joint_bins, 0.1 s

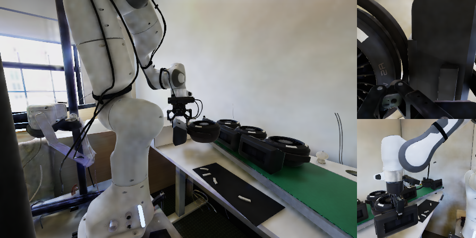R joints 19 -17 21 -147 4 133 -24, 338 274 173, 5 -1 -100, -88 47 -5, 78. Camera -75 -438 381, 48 85 -20, 87 -49 1

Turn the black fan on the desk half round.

123 136 132 134 125 129 160 186
